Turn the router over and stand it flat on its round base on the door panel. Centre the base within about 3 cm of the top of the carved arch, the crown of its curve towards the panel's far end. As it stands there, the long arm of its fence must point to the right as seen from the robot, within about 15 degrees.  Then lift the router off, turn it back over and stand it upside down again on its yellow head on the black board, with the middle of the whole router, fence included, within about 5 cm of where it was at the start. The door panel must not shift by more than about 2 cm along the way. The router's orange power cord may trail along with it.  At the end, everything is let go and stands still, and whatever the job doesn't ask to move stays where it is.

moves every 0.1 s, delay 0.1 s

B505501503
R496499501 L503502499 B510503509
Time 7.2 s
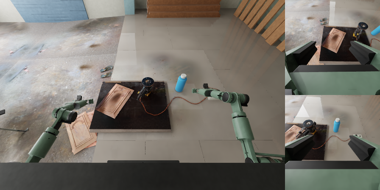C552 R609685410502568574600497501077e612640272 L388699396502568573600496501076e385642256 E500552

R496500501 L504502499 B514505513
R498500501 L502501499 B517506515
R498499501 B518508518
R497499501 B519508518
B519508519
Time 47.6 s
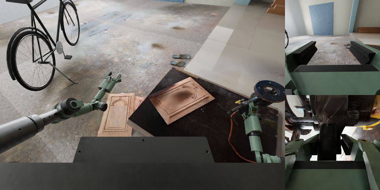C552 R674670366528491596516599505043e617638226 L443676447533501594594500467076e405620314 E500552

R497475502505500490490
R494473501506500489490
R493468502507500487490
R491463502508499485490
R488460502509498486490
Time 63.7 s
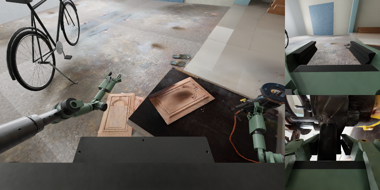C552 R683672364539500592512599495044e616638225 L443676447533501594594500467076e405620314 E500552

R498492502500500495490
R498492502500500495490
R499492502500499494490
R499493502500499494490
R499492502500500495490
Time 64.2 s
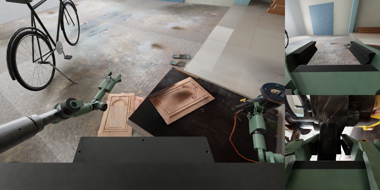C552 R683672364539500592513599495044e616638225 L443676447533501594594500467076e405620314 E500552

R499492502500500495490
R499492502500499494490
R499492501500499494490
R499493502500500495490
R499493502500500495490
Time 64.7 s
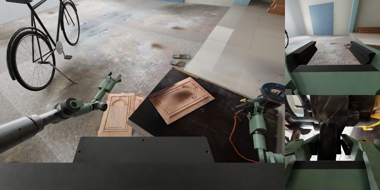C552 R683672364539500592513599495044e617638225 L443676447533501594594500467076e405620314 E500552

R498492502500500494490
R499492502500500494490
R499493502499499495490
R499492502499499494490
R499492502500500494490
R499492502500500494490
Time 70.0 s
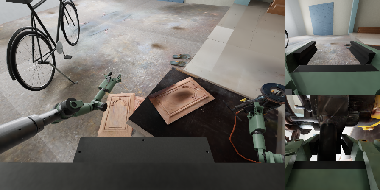C552 R683672364539500592513599495044e616638225 L443676447533501594594500467076e405620314 E500552

R499492502500500494490
R499493502500499494490
R499492502500499494490
R499492502500500495490
R499493502500500495490
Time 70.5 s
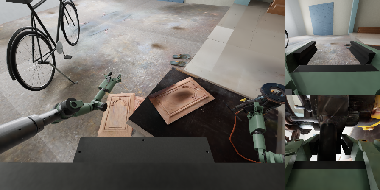C552 R683672364539500592513599495044e616638225 L443676447533501594594500467076e405620314 E500552

R499493502500500494490
R499492502500499494490
R499492501500499494490
R498492502500500495490
R498492502500500495490
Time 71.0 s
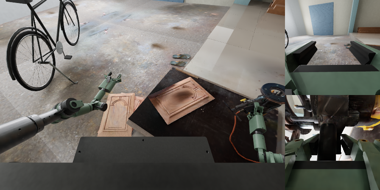C552 R684672364539500592513599494044e616638225 L443676447533501594594500467076e405620314 E500552

R499492502500499494490
R499492502500499494490
R499492502500500495490
R498492502500500495490
R498493502500499494490
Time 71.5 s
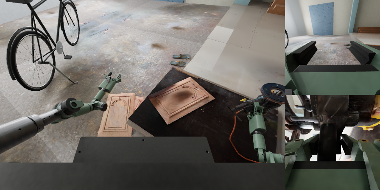C552 R683672364539500592512599495044e616638225 L443676447533501594594500467076e405620314 E500552

R499493502500499494490
R499492502500500495490
R499492502500500495490
R499492502500500494490
R499492502499500494490
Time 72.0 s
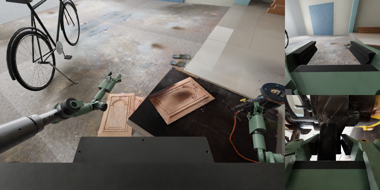C552 R683672364539500592512599495044e616638225 L443676447533501594594500467076e405620314 E500552

R499492502499499494490
R499493502500499495490
R499493502500500495490
R498492502500500495490
R499492501500499494490
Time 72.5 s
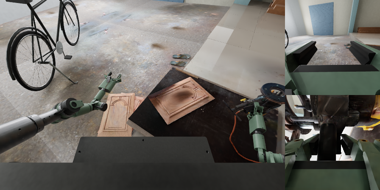C552 R683672364539500592512599494044e616638225 L443676447533501594594500467076e405620314 E500552

R499492502500499494490
R499492502500500494490
R499493502500500495490
R499493502500500495490
R498491504500498494490
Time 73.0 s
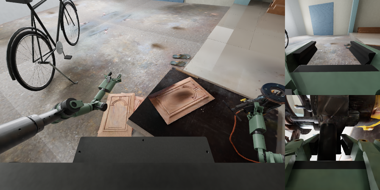C552 R683672364539500592512599495044e616638225 L443676447533501594594500467076e405620314 E500552

R498490506500497494490
R497488508500497494490
R497487509500496494490
R496486511500495494490
R496484512500494494490
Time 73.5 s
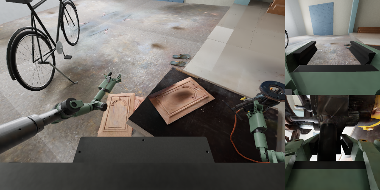C552 R683670367534500594513599496044e621637225 L443676447533501594594500467076e405620314 E500552

R497484512501494494490
R496484512501494494490
R497486509500496494490
R496486509500496494490
R496484511501495494490
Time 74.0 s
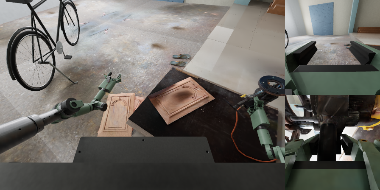C552 R681666372526499597514599497044e630635225 L443676447533501594594500467076e405620314 E500552

R496484510501495494490
R495484510501495494490
R495483510501495494490
R495483510501495494490
R495484510501495494490
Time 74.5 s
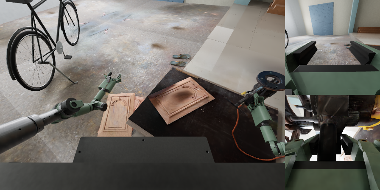C552 R680661377517498598515599499044e638633226 L443676447533501594594500467076e405620314 E500552

R495482510502495494490
R494482510502495493490
R494482509502495494490
R494482509502495494490
R494482509502495493490
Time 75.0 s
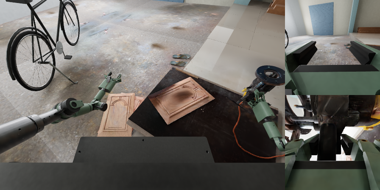C552 R677656381509497600517599502044e645630228 L443676447533501594594500467076e405620314 E500552

R496486506502497494490
R495485506502497494490
R493483508502496493490
R493482508503496493490
R495485505503498493490
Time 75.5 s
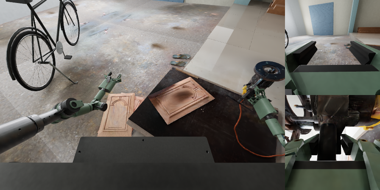C552 R675651384502495600519598504044e651628230 L443676447533501594594500467076e405620314 E500552

R495485505503498493490
R494484506503497493490
R493481507504496493490
R494485505504497493490
R494485505504498493490
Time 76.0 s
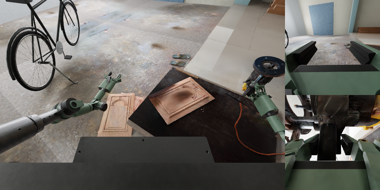C552 R672646387496492600522597509044e653627233 L443676447533501594594500467076e405620314 E500552

R493483506504498492490
R493481506505497492490
R495486504504498493490
R494486503505499492490
R493483504506499492490
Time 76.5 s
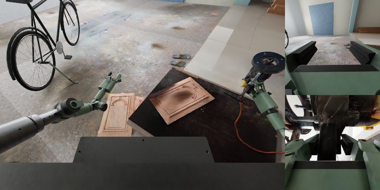C552 R670642389492488599525596514044e654627235 L443676447533501594594500467076e405620314 E500552

R492481505507498491490
R491480505508499489490
R492481504508500489490
R493482503507499491490
R492482502508500490490
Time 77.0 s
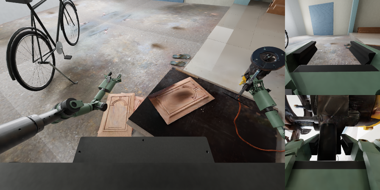C552 R666636392487480597532592523044e652629239 L443676447533501594594500467076e405620314 E500552

R492481502510501489490
R494483501508501490490
R493482501509501491490
R492482501511502489490
R492482500512504488490
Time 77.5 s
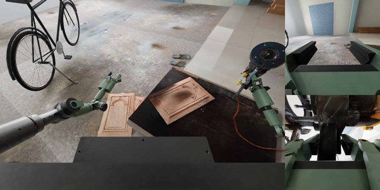C552 R663631393484471594542584534044e648632244 L443676447533501594594500467076e405620314 E500552

R493482499512504489490
R494485499512505489490
R495486498512506489490
R495487498511506489490
R496488498510506490490
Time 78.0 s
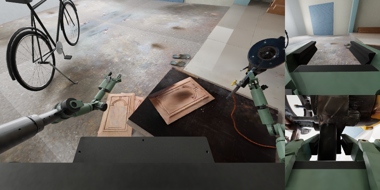C552 R659626393483457589557570544044e641635252 L443676447533501594594500467076e405620314 E500552

R497489498510507490490
R497489497510508489490
R497490497510508489490
R498491498509509490490
R498492498508509490490
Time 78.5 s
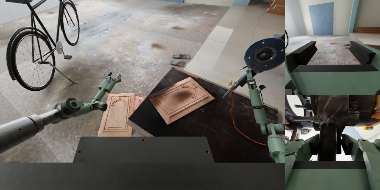C552 R657623393485448584571553546044e636637259 L443676447533501594594500467076e405620314 E500552

R498494498508509490490
R498494498508509490490
R498494498507509490490
R499494498506508491490
R499494499506507492490
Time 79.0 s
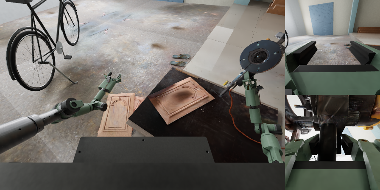C552 R656623392488442580584536540044e632637265 L443676447533501594594500467076e405620314 E500552

R499495499505506493490
R499495499504506494490
R500494498503504496490
R500494498502502498490
R500495498
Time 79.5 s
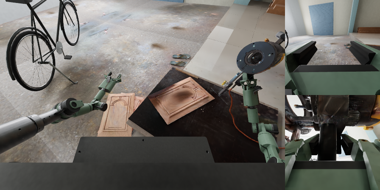C552 R655623393488440579589528535044e631637268 L443676447533501594594500467076e405620314 E500552

R500495499
R501494499
R501494498
R500494498
R500494498
R500494498
R500494498
R500494498
R501494498
R501494498
R500494498
R500495498503503497490
R500495499503504495490
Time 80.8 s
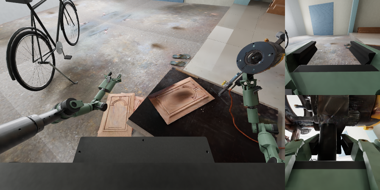C552 R655624393489440579590528534044e631637268 L443676447533501594594500467076e405620314 E500552

R499495499504506494490
R498496499505507493490
R498496500505509491490
R498497500504510490490
R497497500504510489490
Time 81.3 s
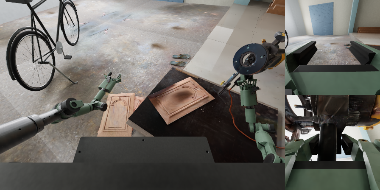C552 R654624393490438577596515525044e630637271 L443676447533501594594500467076e405620314 E500552

R496498501504510489490
R495499502503511489490
R496498502503510489490
R495500502503510489490
R495500503502510489490
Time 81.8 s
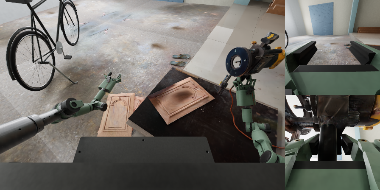C552 R652628395490439578599496509043e628636273 L442676447533501594594500467076e405620314 E500552

R500500500500500500490
R500500500500500500490
R504497499
R508492496501503497490
R506486492
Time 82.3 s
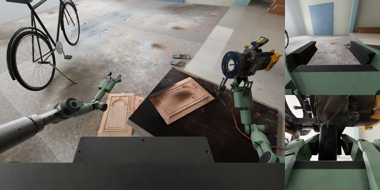C552 R652632396491442581600491505043e628637272 L443676447533501594594500467076e405620314 E500552

R508487493
R509487492
R509487492
R508487492
R508488492
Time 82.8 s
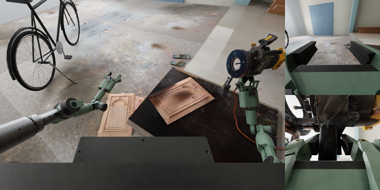C552 R656628393491442581599491505043e629637268 L443676447533501594594500467076e405620314 E500552

R508488492
R508487492
R508487492
R508488492
R505491495
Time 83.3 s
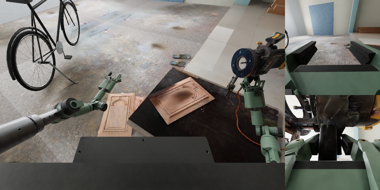C552 R660624390491442581599491505043e630638264 L443676447533501594594500467076e405620314 E500552

R502493498
R501494499
R500494498
R500494498
R501494498
R501494498
R500494498
R500495499502501499490
R500495499502502498490
R500495500501503497490
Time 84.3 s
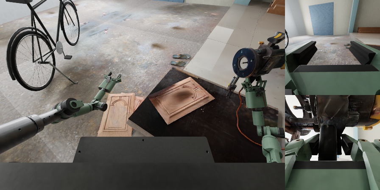C552 R661624389491442581599490504043e630638264 L443676447533501594594500467076e405620314 E500552

R499496500501504496490
R499497500502504496490
R499497500502504496490
R499497501502504495490
R498498501502504495490
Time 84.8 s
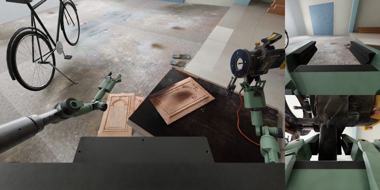C552 R661625390492442581598482497043e628638264 L443676447533501594594500467076e405620314 E500552

R498498501501504495490
R498497501501504495490
R498498501501505494490
R498499502501505494490
R498499502501505494490
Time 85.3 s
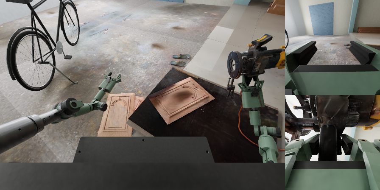C552 R659627391493444583595470488043e627638265 L443676447533501594594500467076e405620314 E500552

R497499503502505494490
R497501503501505493490
R496500504500505493490
R495502504500506492490
R495503505500505492490
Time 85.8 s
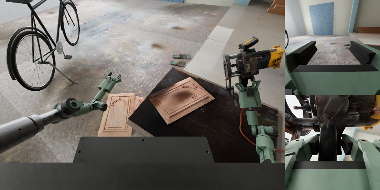C552 R657630394493446584586455479043e625639266 L443676447533501594594500467076e405620314 E500552

R495503506500505493490
R495504506500505493490
R497501504500503496490
R496500504500502496490
R495503505499503496490
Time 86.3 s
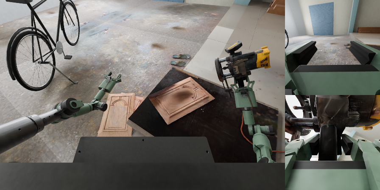C552 R654635397493450587575440472043e623639268 L443676447533501594594500467076e405620314 E500552

R496502505500503496490
R495503505499502497490
R495503506499502496490
R496503505500502496490
R496504505499501497490
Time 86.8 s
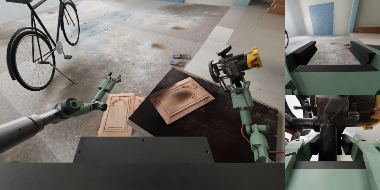C552 R651640400493455589565430470043e621639269 L443676447533501594594500467076e405620314 E500552

R495504506499501498490
R496503506499502497490
R495504506499501497490
R495505507498501498490
R495503507498501498490
